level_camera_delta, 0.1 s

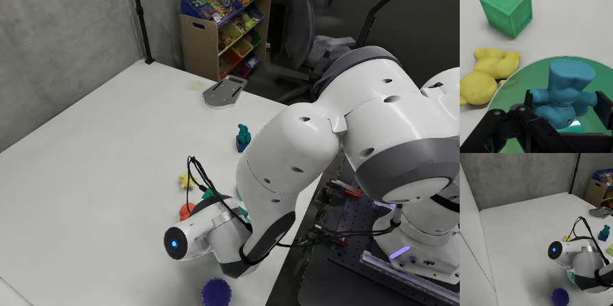R 20 831 422, 40 76 50, 78 0 -63, 67. Camera 892, 0 75 66, 100 0 0

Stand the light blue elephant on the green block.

R501460495499499500460
